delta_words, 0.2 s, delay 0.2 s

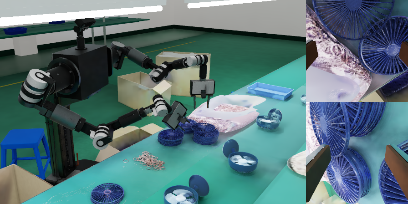R 190 775 1721, 56 71 43, -54 71 -46, 51. L 295 701 1844, 0 100 -1, -99 0 -11, 74. Camera 879, 0 34 94, 100 0 0

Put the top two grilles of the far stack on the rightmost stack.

R right 28 down 1 away 29 tipaway 2 cw 1 tipright 1 close 1 L right 1 up 1 away 1 tipaway 0
